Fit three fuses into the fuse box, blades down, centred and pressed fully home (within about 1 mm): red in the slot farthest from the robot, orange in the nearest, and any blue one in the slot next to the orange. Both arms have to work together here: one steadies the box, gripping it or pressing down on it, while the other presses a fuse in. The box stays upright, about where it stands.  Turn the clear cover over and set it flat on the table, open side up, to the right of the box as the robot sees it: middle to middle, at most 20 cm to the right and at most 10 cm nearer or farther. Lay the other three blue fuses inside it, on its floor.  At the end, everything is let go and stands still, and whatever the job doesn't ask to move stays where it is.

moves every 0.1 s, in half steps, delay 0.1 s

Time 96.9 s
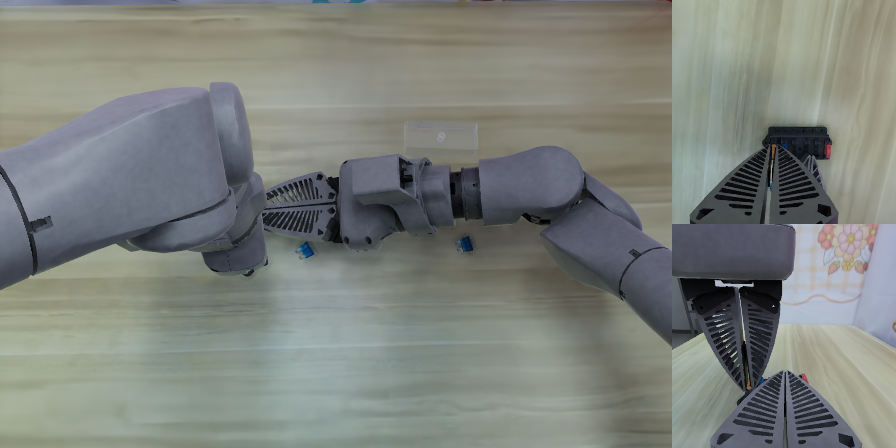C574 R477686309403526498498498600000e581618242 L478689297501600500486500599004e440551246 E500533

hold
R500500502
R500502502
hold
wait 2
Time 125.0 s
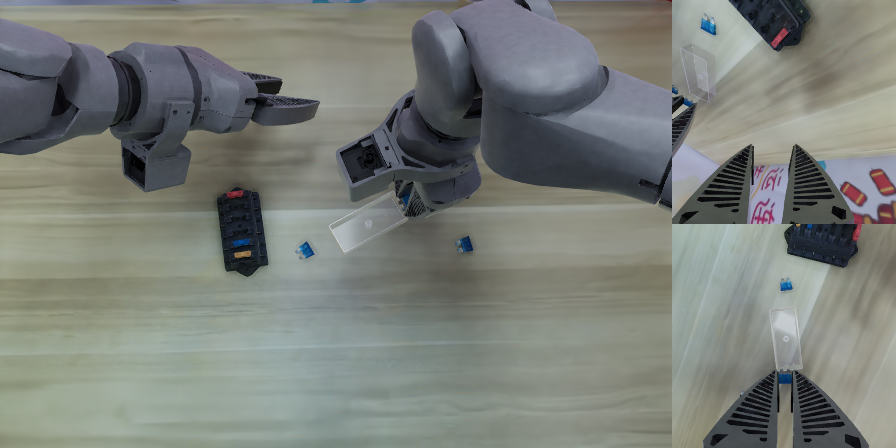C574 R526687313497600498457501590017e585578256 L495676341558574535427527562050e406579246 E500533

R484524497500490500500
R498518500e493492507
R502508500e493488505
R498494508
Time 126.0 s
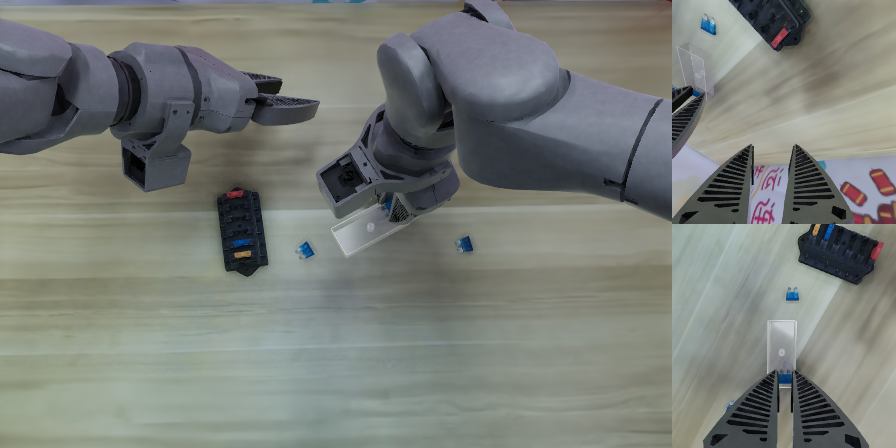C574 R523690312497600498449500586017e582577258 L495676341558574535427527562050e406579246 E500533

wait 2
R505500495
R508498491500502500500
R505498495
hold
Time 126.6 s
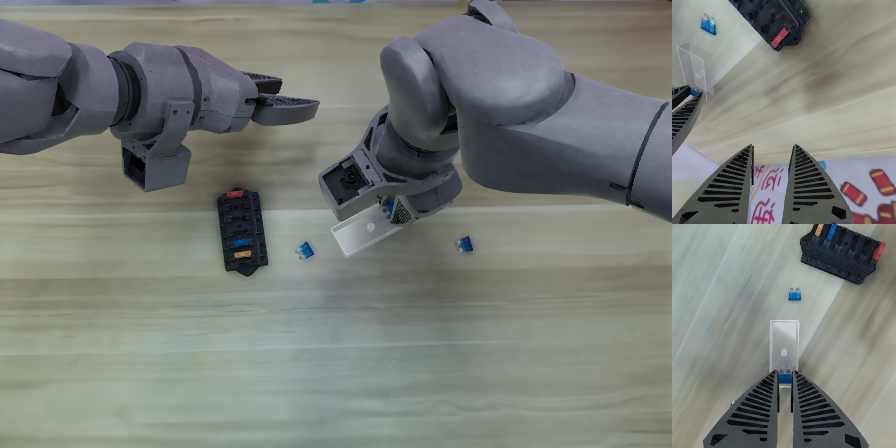C574 R523690311497600498450500586017e583577257 L495676341558574535427527562050e406579246 E500533

hold
Re495490503
Re495490503
R497496504
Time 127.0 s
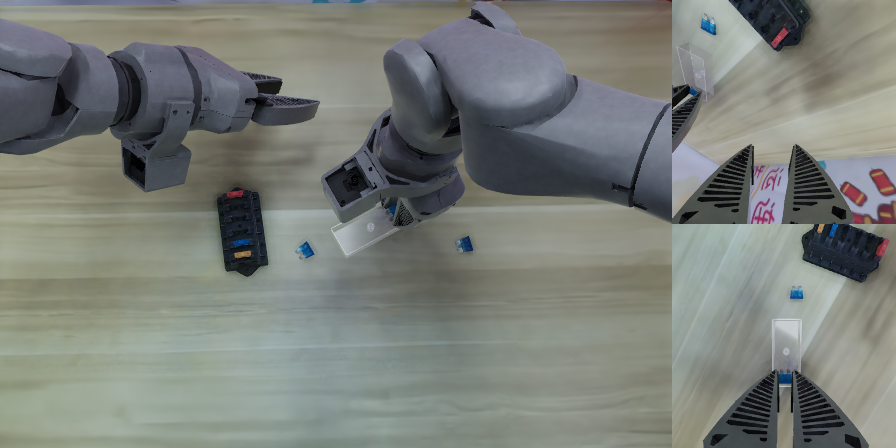C574 R524690311497600498450501587017e583576257 L495676341558574535427527562050e406579246 E500533

hold
hold
hold
R500502498498502500514
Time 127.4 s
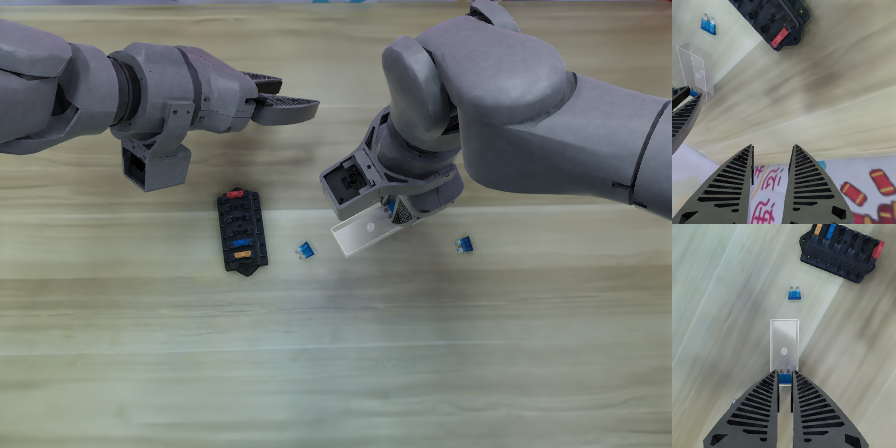C574 R524690311497600498450500587017e583576257 L495676341558574535427527562050e406579246 E500533

R500502498500500500509
hold
hold
hold
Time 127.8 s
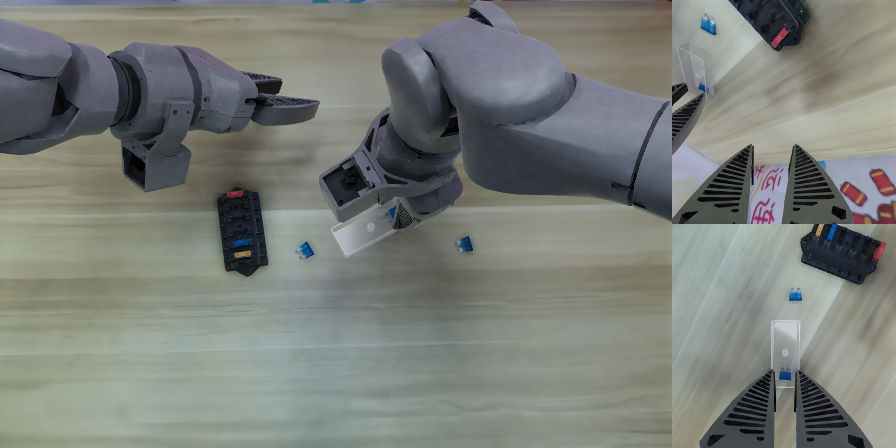C574 R523690311497600498450500587026e583576257 L495676341558574535427527562050e406579246 E500533

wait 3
R504492501
R504484499
R540476485498512498500
R574472474496522497500
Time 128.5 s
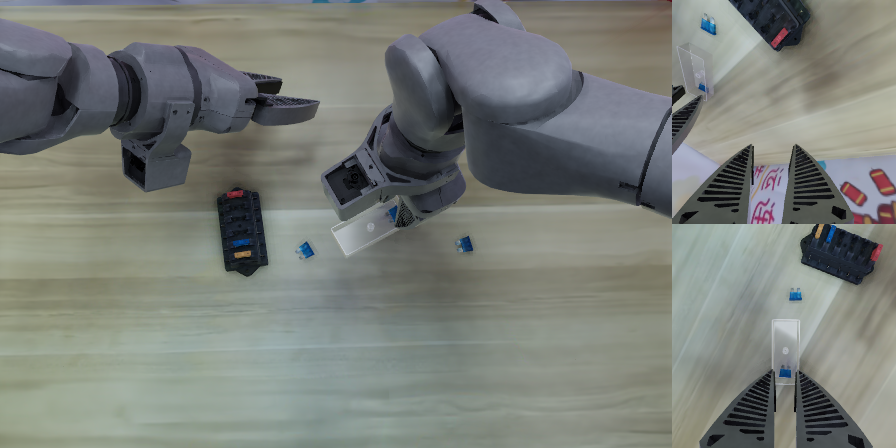C574 R525688310497600498451501587026e585575256 L495676341558574535427527562050e406579246 E500533

R603498463500532500500
R614526459504540503500
R575534470502526502500
R529528489500510500500
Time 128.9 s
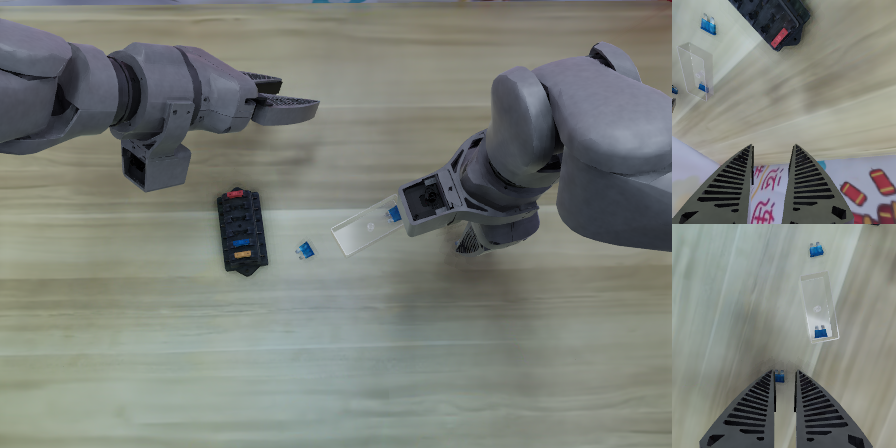C574 R544690303497600498470501595026e596576245 L495676341558574535427527562050e406579246 E500533

R505516497e498496502
R503510494
hold
hold
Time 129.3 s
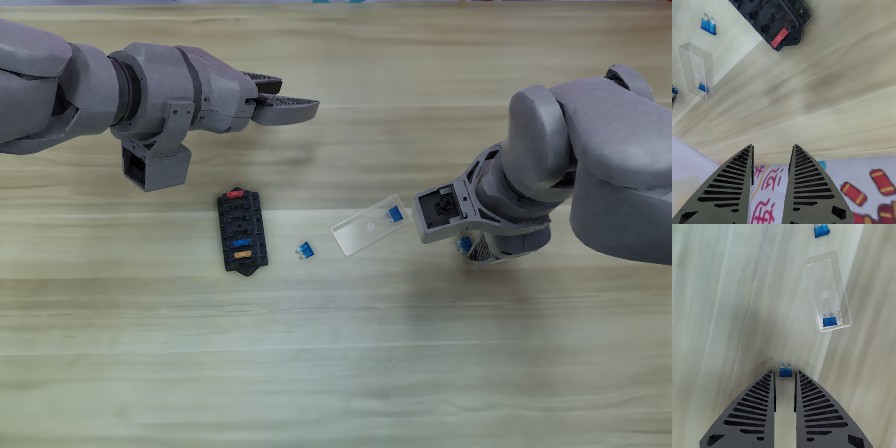C574 R547693302498600499473501596026e597576243 L495676341558574535427527562050e406579246 E500533

hold
hold
hold
hold
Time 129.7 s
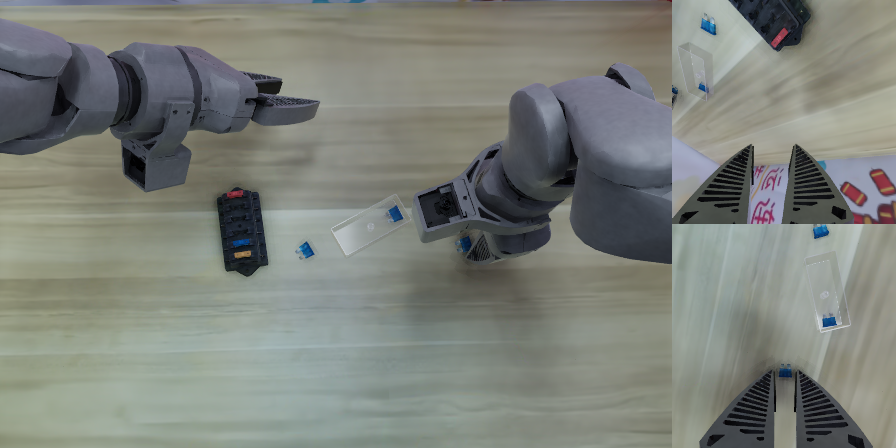C574 R546693302498600498473501596026e597576243 L495676341558574535427527562050e406579246 E500533

hold
R498508502
R494516501500504500500
R497518495
R503516494
R505512497
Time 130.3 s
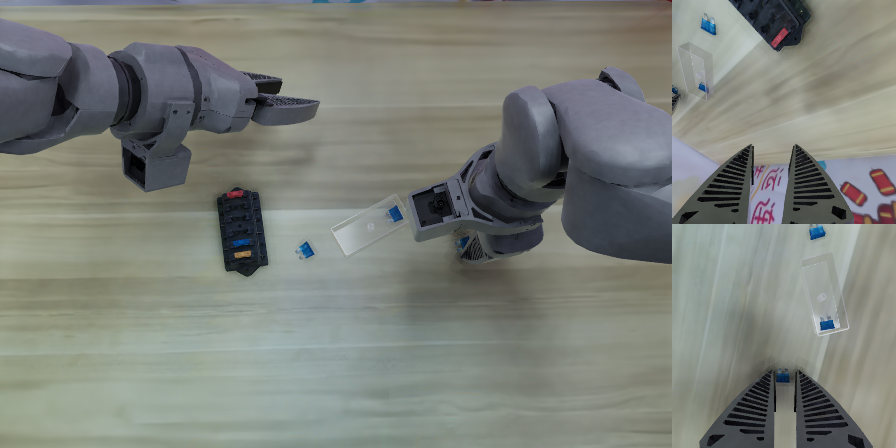C574 R545694303497600499474500597026e596577244 L495676341558574535427527562050e406579246 E500533

R503510496
R501508496
R500506498
R502504498
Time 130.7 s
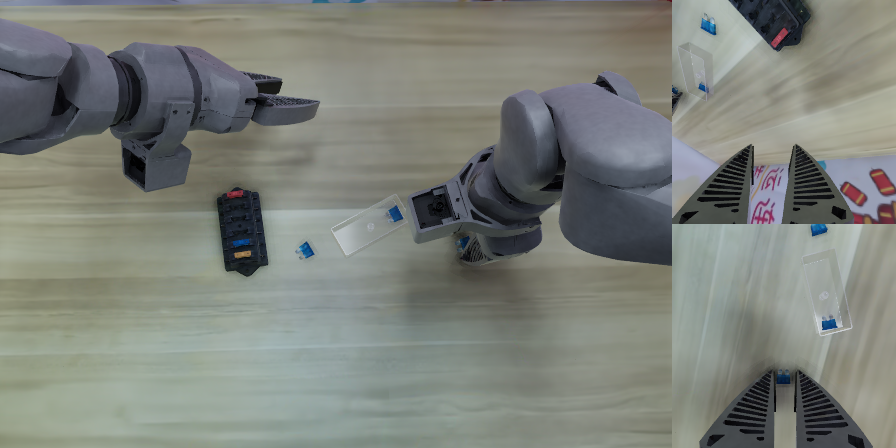C574 R545695303497600499474501597026e596577244 L495676341558574535427527562050e406579246 E500533

R502502498
R503502496
R503504496
R502502498
R502502498
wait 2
R502502498500500500495
R502502500500500500495
R502500500500500500495
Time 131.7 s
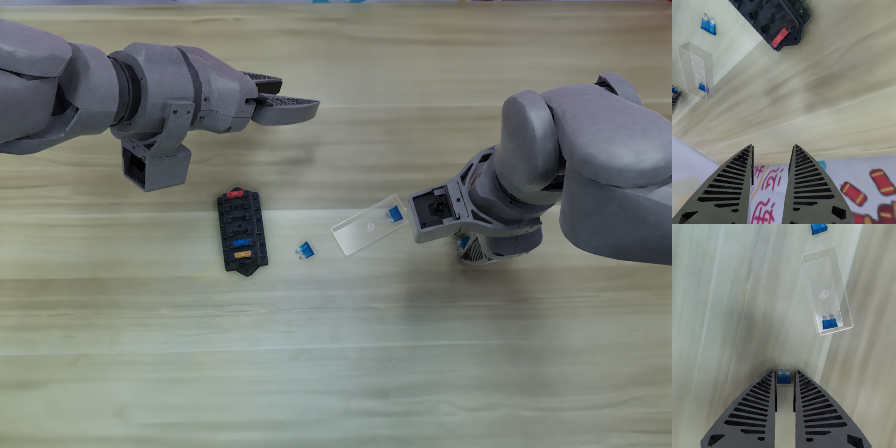C574 R546696302497600499474501597022e596577244 L495676341558574535427527562050e406579246 E500533

R502500500500500500495
R502500500500500500495
R500500500500500500495
R500500500500500500495
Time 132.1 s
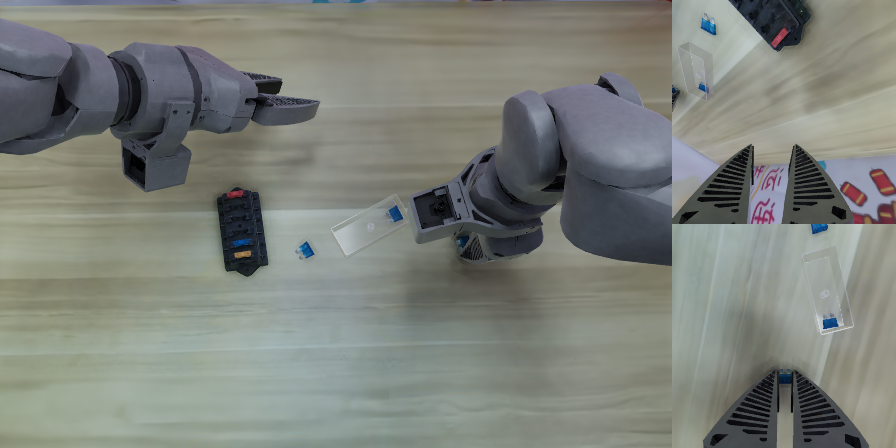C574 R546696302497600498475501597017e596577244 L495676341558574535427527562050e406579246 E500533

R500500500500500500495
R500492502500500500508
R500486502
R482472507500494500500
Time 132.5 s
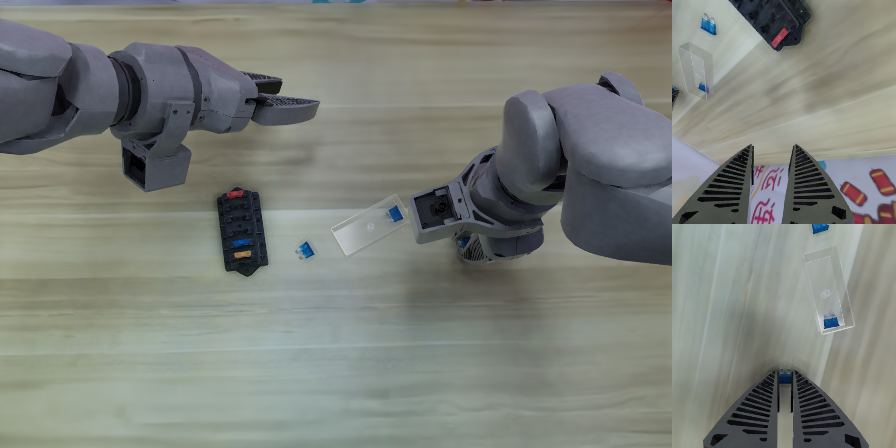C574 R546695302497600498475501597017e596577244 L495676341558574535427527562050e406579246 E500533

R468462510500490500500
R445460520502484502500
R433462522502482502500
R429466519500482500500
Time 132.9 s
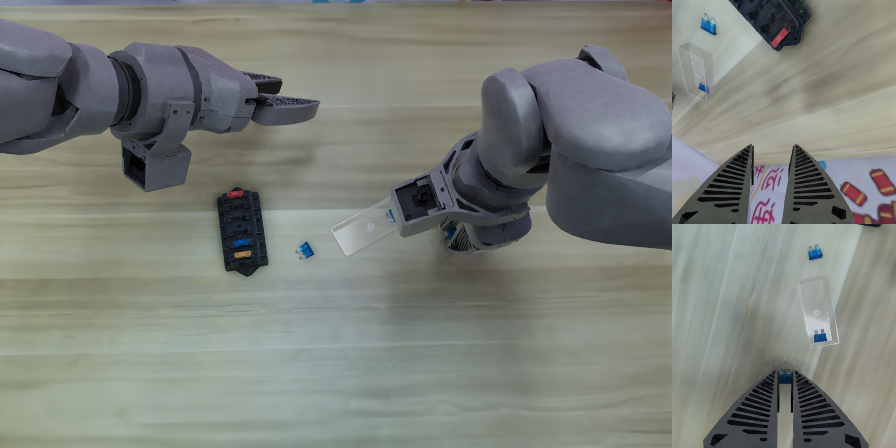C574 R539689304497600498467501595017e594575248 L495676341558574535427527562050e406579246 E500533

R448476515500486500500
R453494511500486500500
R451504509500488500500
R452508505500488502500
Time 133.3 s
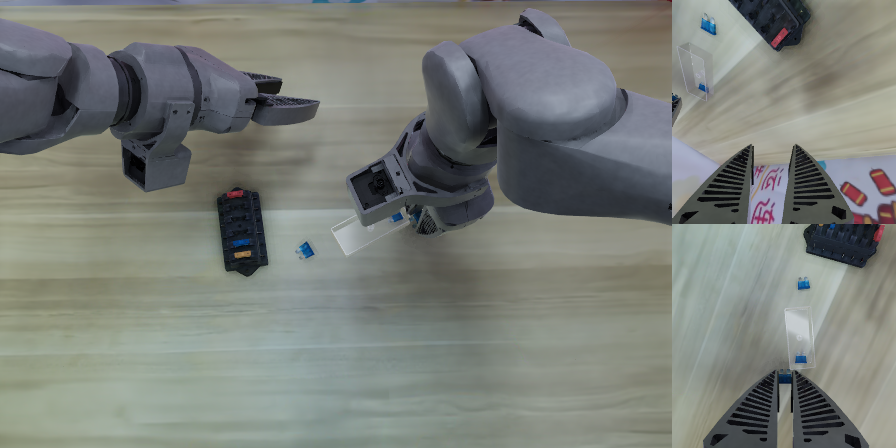C574 R529686307498600498458501591017e588572254 L495676341558574535427527562050e406579246 E500533

R461510503500490502500
R469508502500492502500e476492518
R473506503500494500500e479490516
R476498508500494500500
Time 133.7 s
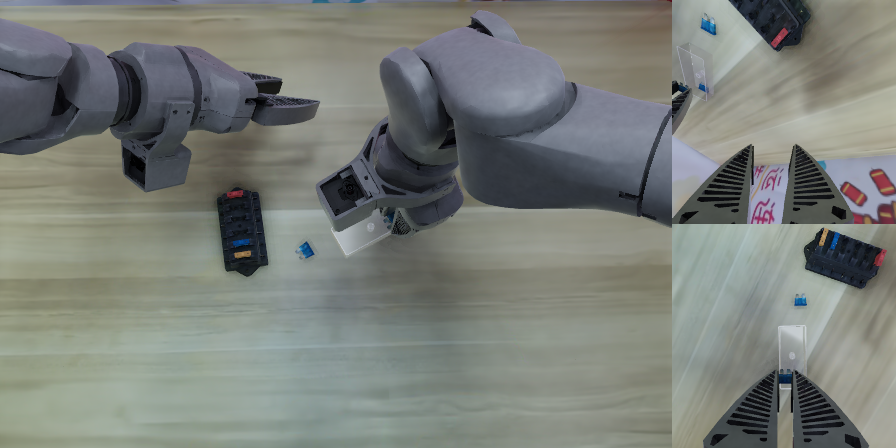C574 R523688308498600498452501588017e583572257 L495676341558574535427527562050e406579246 E500533

R481498504
R488506500
R490510498
R488512498
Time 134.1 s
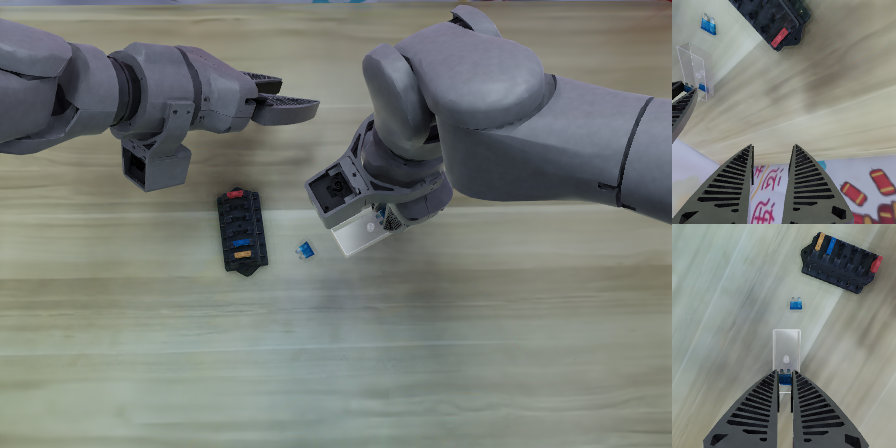C574 R521688309498600498450501587017e581572259 L495676341558574535427527562050e406579246 E500533

R488512498
R490508498
R492502498
R494500499
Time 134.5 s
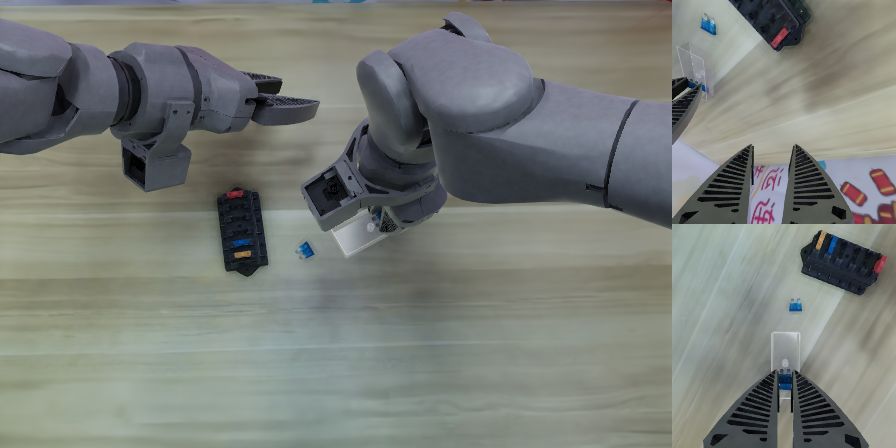C574 R520690309498600498450501587017e580573259 L495676341558574535427527562050e406579246 E500533

R494500499
R494500499
hold
hold
hold
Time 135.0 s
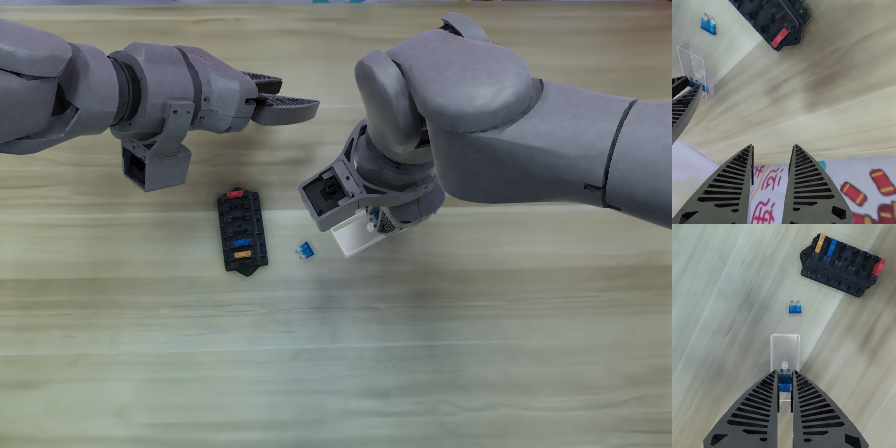C574 R519690309498600498450501587017e580573260 L495676341558574535427527562050e406579246 E500533

hold
R500500500500500500514
R500500500500500500509
hold
hold
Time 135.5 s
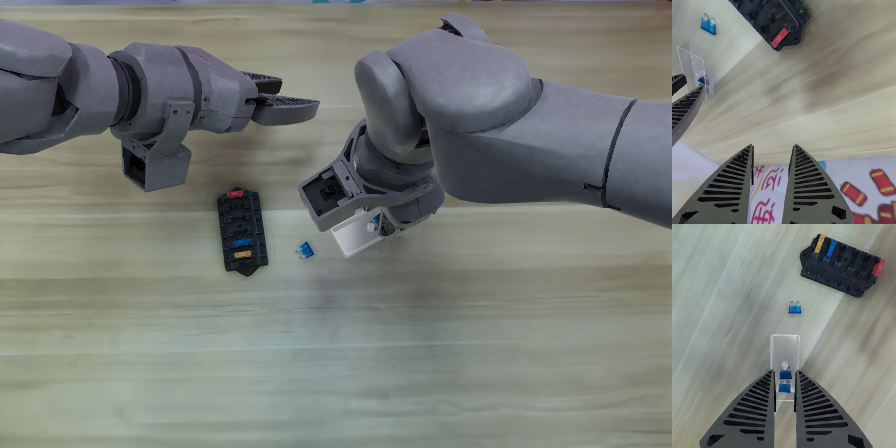C574 R519690309498600498450501587026e580573260 L495676341558574535427527562050e406579246 E500533

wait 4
R500494500
R498488500
R483478495
R467470492500498502500
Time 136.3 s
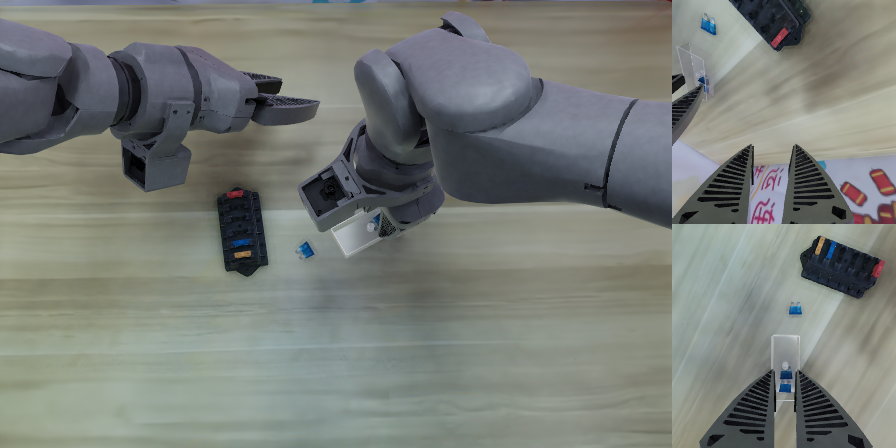C574 R518689308498600498451501587026e580573260 L495676341558574535427527562050e406579246 E500533

R448476482500494502500
R437484476500494502500
R438490474
R463496483498496500500
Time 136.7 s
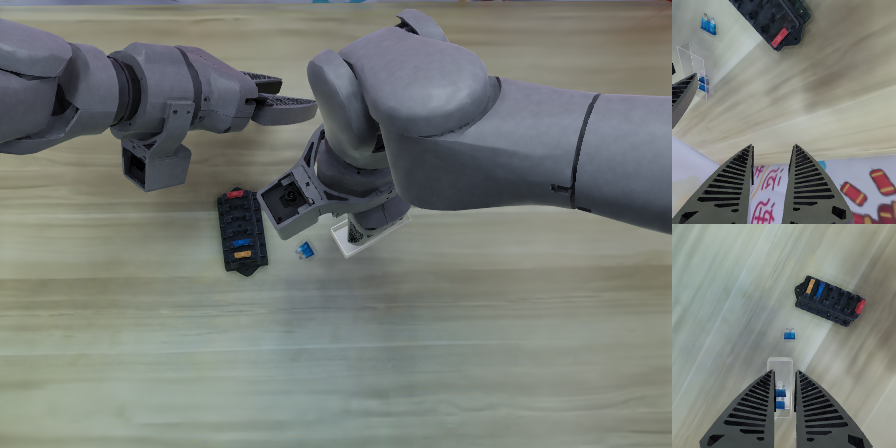C574 R508684305496600497449500586026e576571262 L495676341558574535427527562050e406579246 E500533

R472512485
R472522486500498498500
R472524486
R478520488
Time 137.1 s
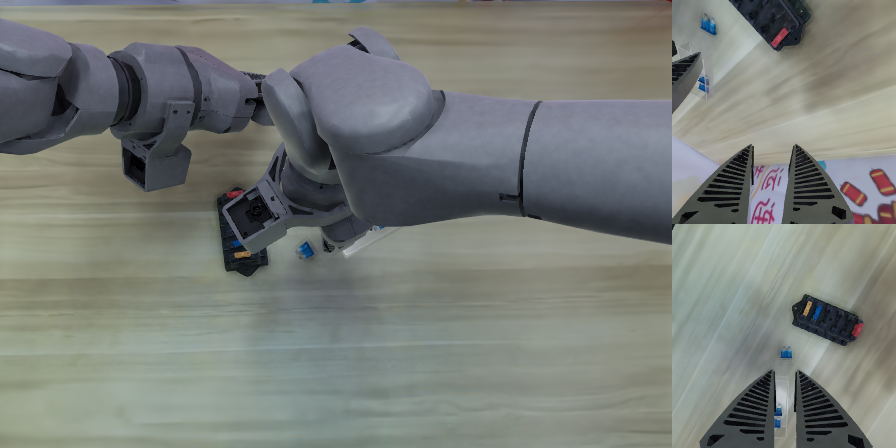C574 R502686303496600497447500585026e571572265 L495676341558574535427527562050e406579246 E500533

R482516488500498498500
R485514493
R487510493
R493512495
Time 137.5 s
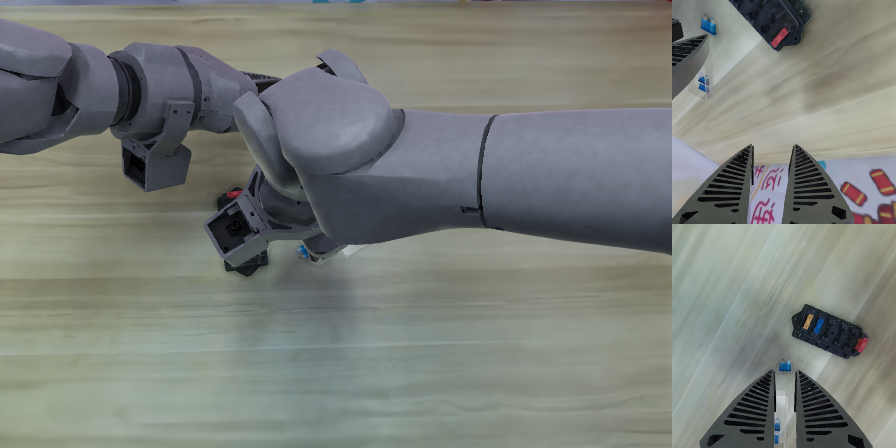C574 R498689301497600498447500585026e568573266 L495676341558574535427527562050e406579246 E500533

R498514500
R500516500
R498514500
R500508500
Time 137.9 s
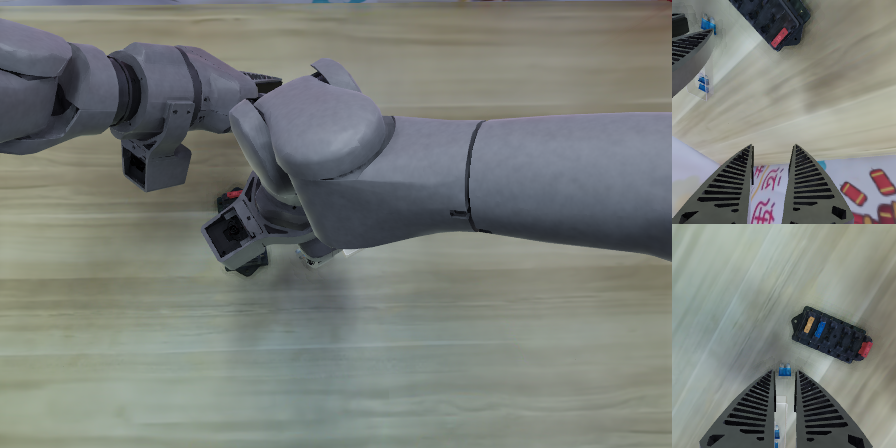C574 R497692300497600498447501585026e567575266 L495676341558574535427527562050e406579246 E500533

hold
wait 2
R498510500
R496516499
R498516498
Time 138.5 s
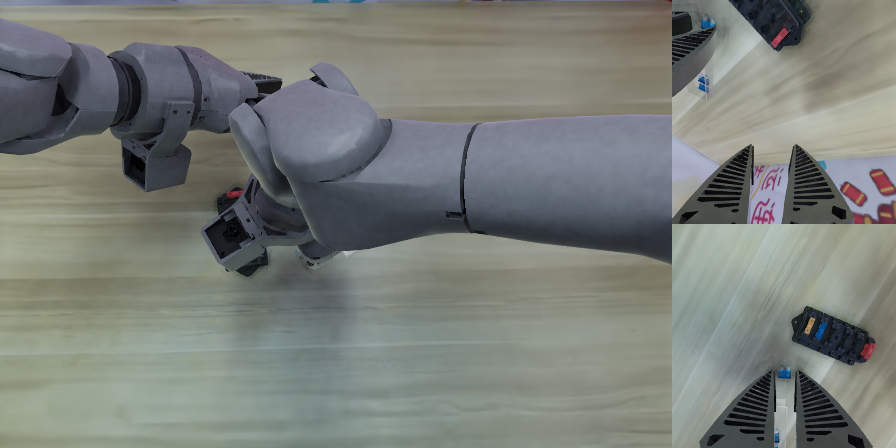C574 R497693300497600498447501585026e566576267 L495676341558574535427527562050e406579246 E500533

R500514500
R502510502
R502508502
R502504502
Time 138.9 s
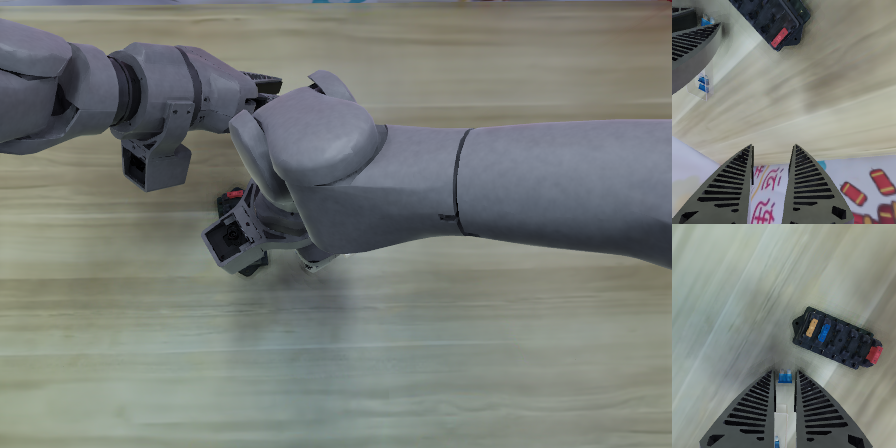C574 R497695300497600497447501585026e566577267 L495676341558574535427527562050e406579246 E500533

hold
hold
hold
hold
hold
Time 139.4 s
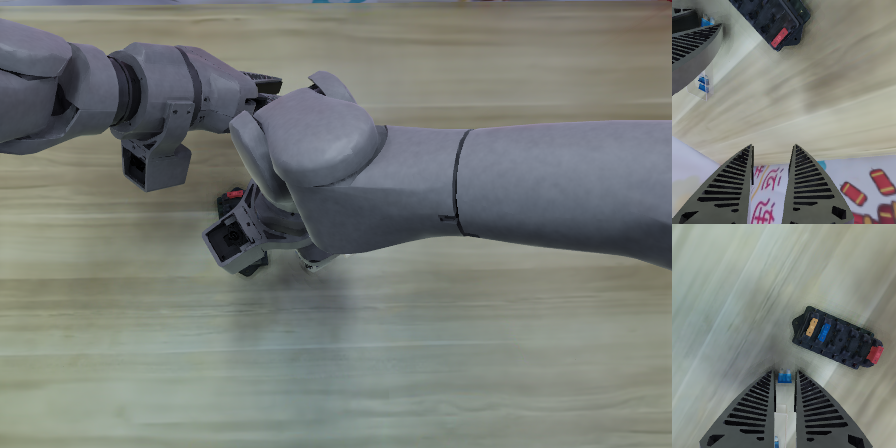C574 R497696300497600498447501585026e566577267 L495676341558574535427527562050e406579246 E500533

hold
R500502500500502500495
R500502500500502500495
R500500500500502500495
R498500500500500500495
R498500500500500500495
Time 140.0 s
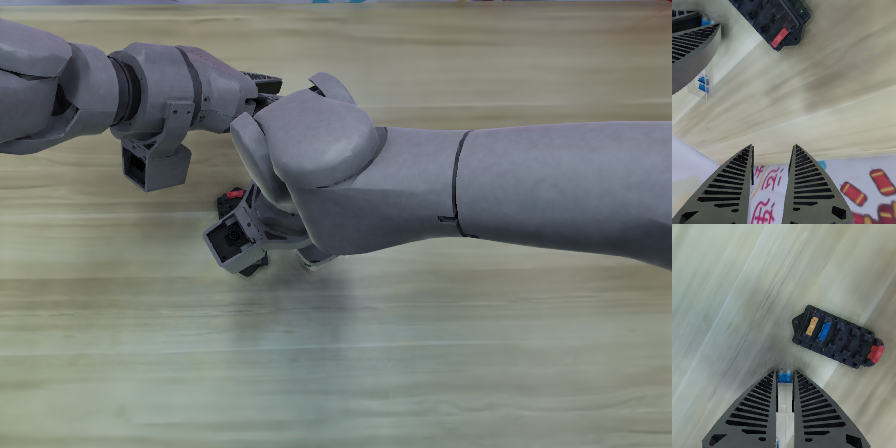C574 R497696300498600498447500585019e566577267 L495676341558574535427527562050e406579246 E500533

R498500500500500500495
R500500500500502500495
R500500500500502500495
R498500498500500500508
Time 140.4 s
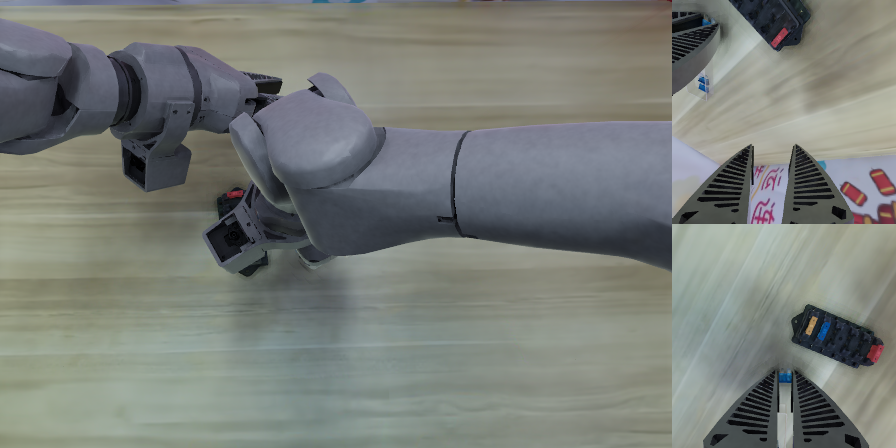C574 R497696301498600498447500585017e566577267 L495676341558574535427527562050e406579246 E500533

hold
hold
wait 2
R500486498
R500474498
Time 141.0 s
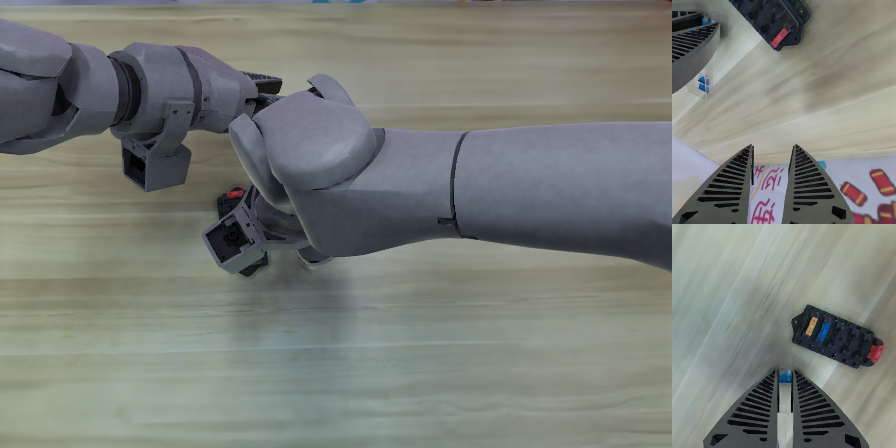C574 R497696300498600498447500585017e566577266 L495676341558574535427527562050e406579246 E500533

R531448510498502502500
R561428520497504504500
R559458523502504502500
R536492523504504499500
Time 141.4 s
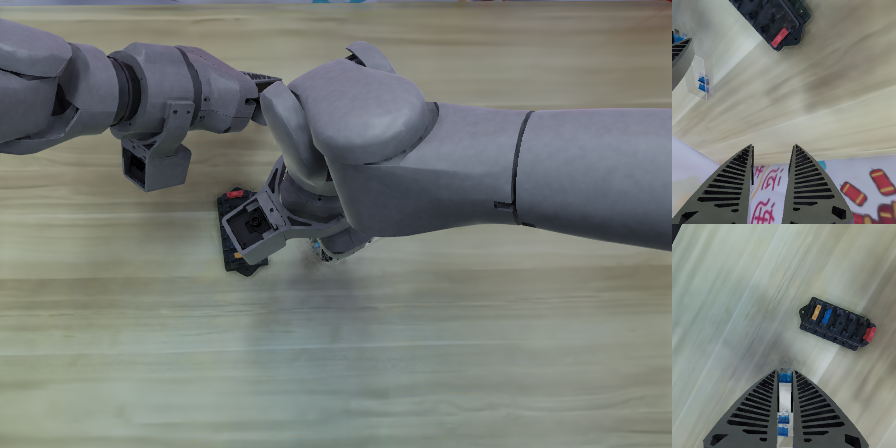C574 R504687300497600496449502586017e572572264 L495676341558574535427527562050e406579246 E500533

R524510515
R521510516
R518512512
R517512509
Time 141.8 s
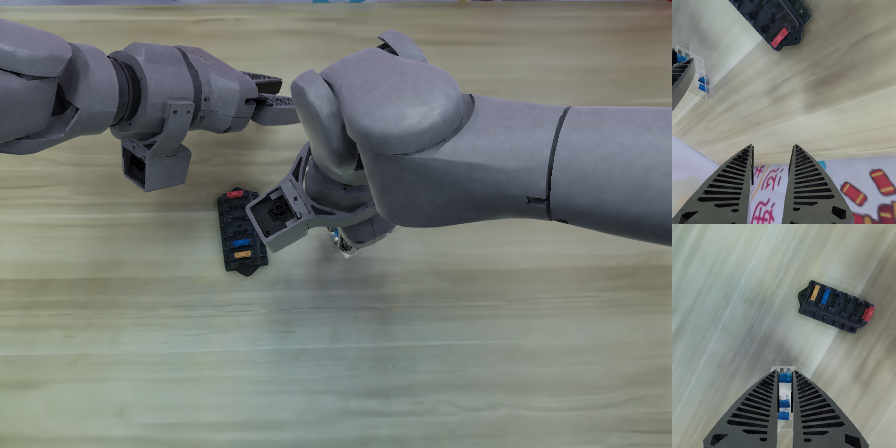C574 R508688303497600497450501587017e575572263 L495676341558574535427527562050e406579246 E500533

R517510509502502498500
R517510509
R517510507
R513508505
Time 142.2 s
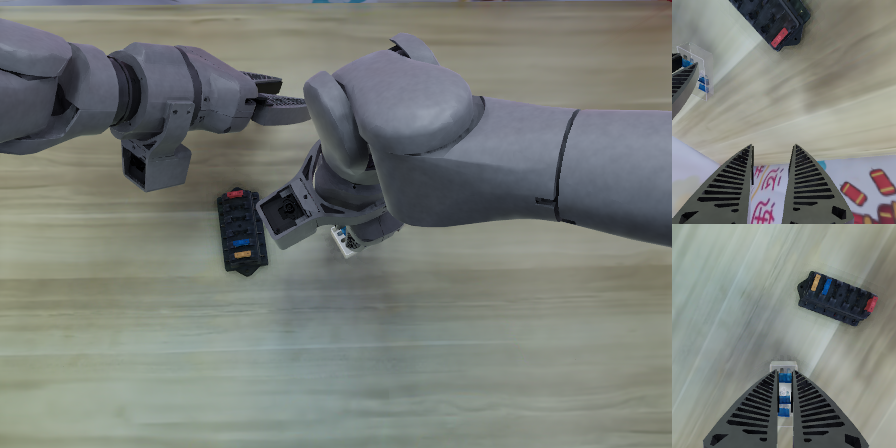C574 R510689304497600498451501587017e576573262 L495676341558574535427527562050e406579246 E500533

R507504505
R505504505
R505502505
R505502505
R505502505
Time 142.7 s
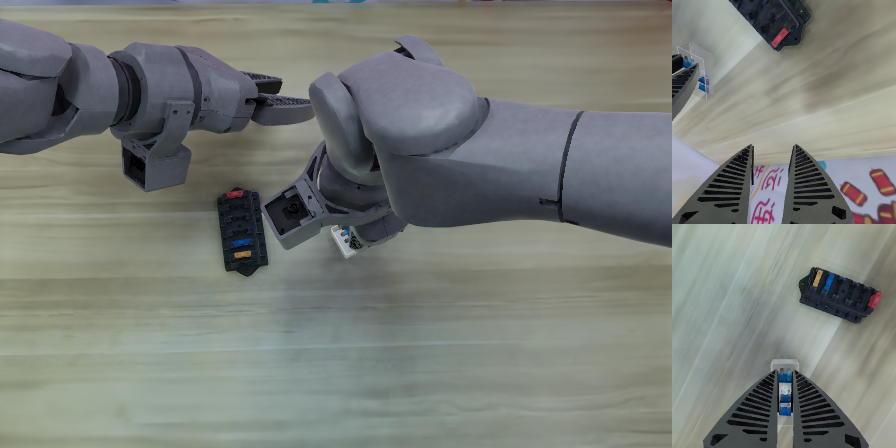C574 R511690304497600498451501587017e576573262 L495676341558574535427527562050e406579246 E500533

R504502503
hold
hold
R500500500500500500514
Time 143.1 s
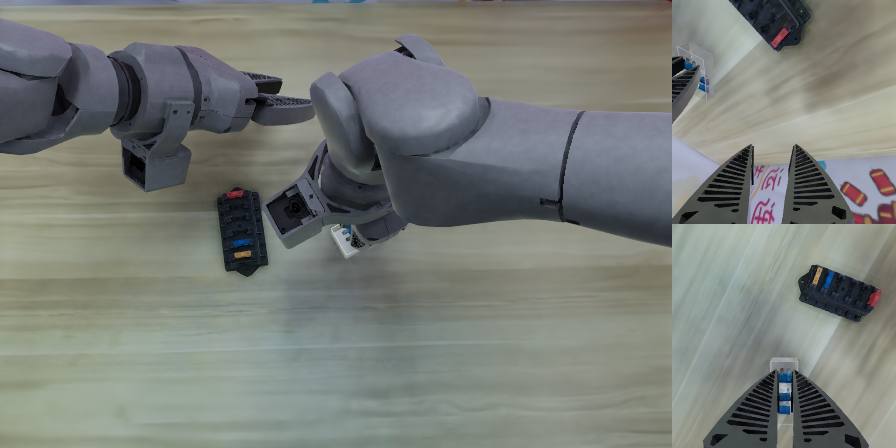C574 R511690305498600498451501587017e576573262 L495676341558574535427527562050e406579246 E500533

R500500500500500500509
hold
hold
hold
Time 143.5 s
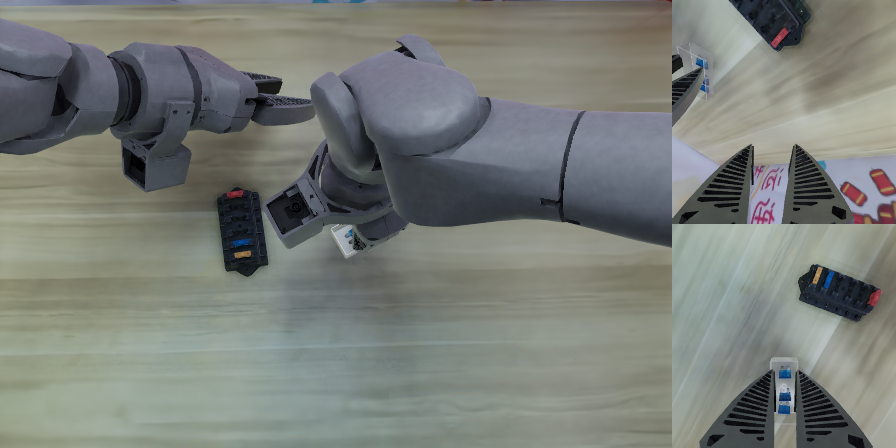C574 R511690305498600498451501587026e576573262 L495676341558574535427527562050e406579246 E500533

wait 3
R500466500
R500432500
R497446506
R495476505
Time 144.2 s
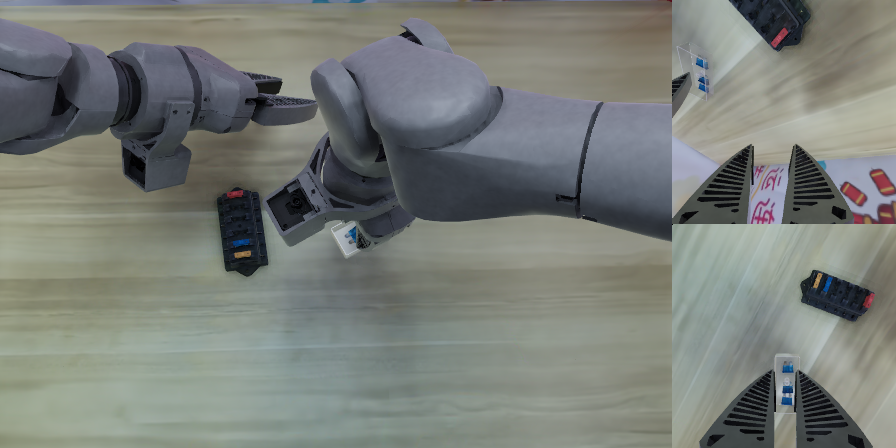C574 R512684304498600498450501587026e577570261 L495676341558574535427527562050e406579246 E500533

R496492499
R496494499
R496494499
R496494499
R498496500
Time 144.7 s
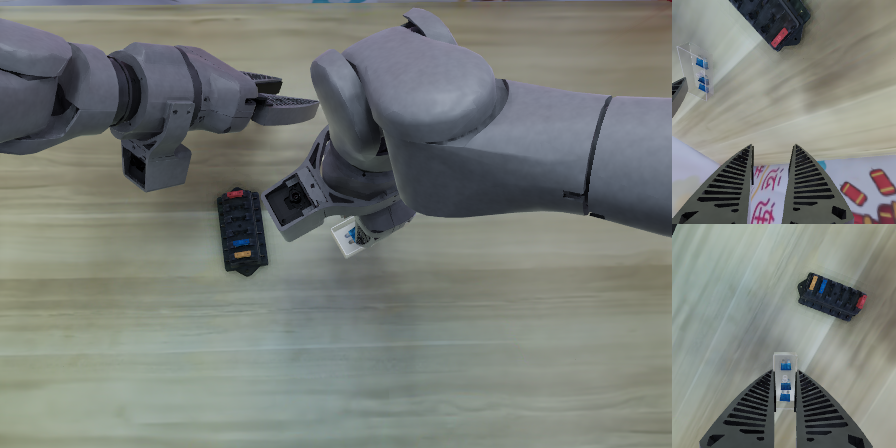C574 R512682304498600498450501587026e578569261 L495676341558574535427527562050e406579246 E500533

hold
hold
hold
hold
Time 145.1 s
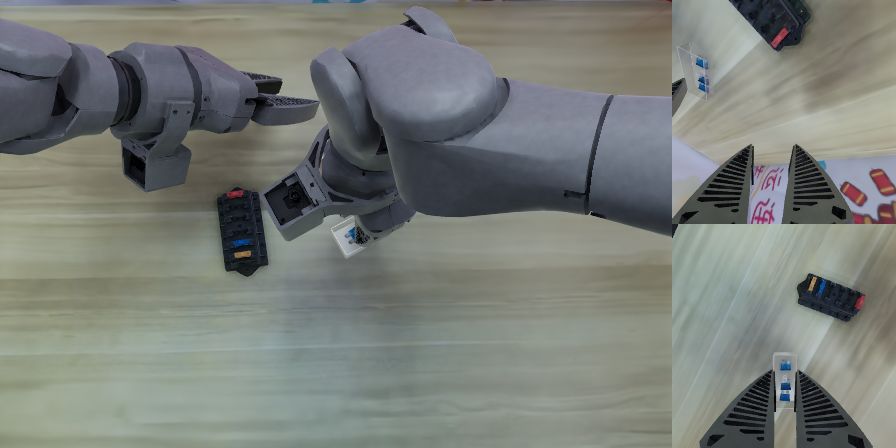C574 R512682304498600498451501587026e578569261 L495676341558574535427527562050e406579246 E500533

hold
hold
hold
hold
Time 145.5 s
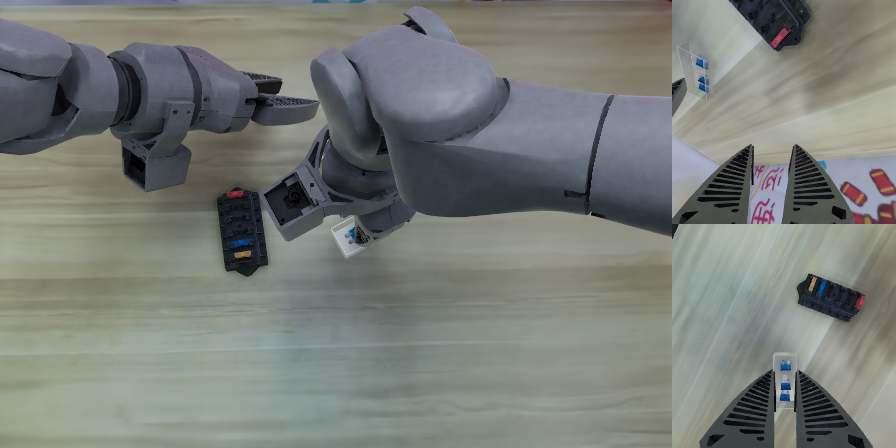C574 R512682304498600498451501587026e578569261 L495676341558574535427527562050e406579246 E500533

hold
hold
hold
hold
